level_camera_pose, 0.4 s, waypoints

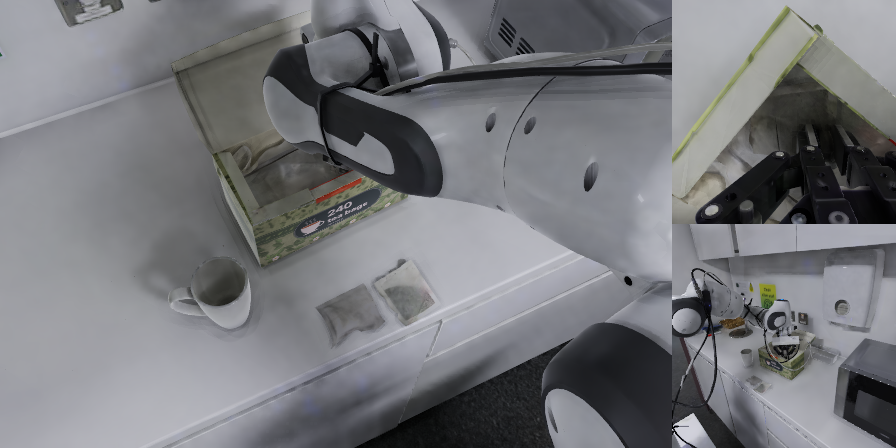R 18 699 509, 0 100 2, -37 2 -93, 17. Camera 785, 0 86 50, 100 0 0
R504675377500600502463502407017

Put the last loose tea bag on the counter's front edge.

R501639376500600500460500408000
